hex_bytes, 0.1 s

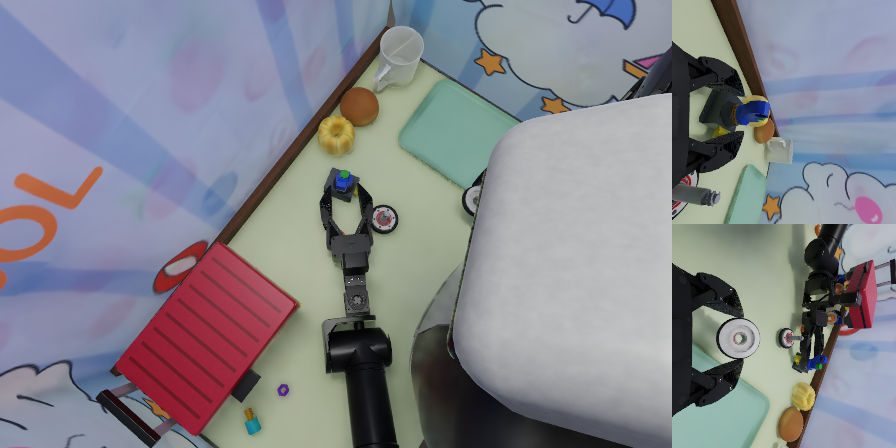R 296 778 211, -77 63 -9, -12 0 99, 67. L 18 813 252, -8 8 99, 100 0 8, 55. Camera 871, 0 98 21, 100 0 0

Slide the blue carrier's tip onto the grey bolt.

8008008008008008007057FB7FD82A800800800677
